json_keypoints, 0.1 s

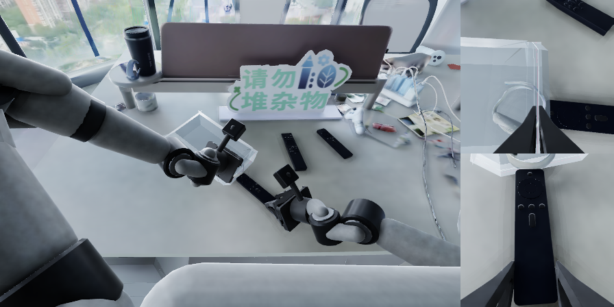R 402 -68 18, 59 49 -64, 64 -77 1, 37. L 492 38 79, 59 -49 -64, -65 -76 -1, 2. Base. Camera 62 59 546, 70 -1 -71, 1 -100 2
{"right": {"points": [331.6, -126.2, 95.4, 384.0, -45.8, 18.0, 420.6, -89.4, 18.4]}, "left": {"points": [421.3, 97.2, 155.8, 484.4, 29.7, 78.4, 498.8, 46.6, 78.7]}, "base": [0.0, 0.0, 0.000]}

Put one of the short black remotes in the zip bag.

{"right": {"points": [331.7, -125.9, 95.3, 396.0, -59.5, 18.1, 409.1, -75.1, 18.3]}, "left": {"points": [421.5, 97.4, 155.6, 485.4, 30.7, 78.3, 498.4, 45.9, 78.5]}}
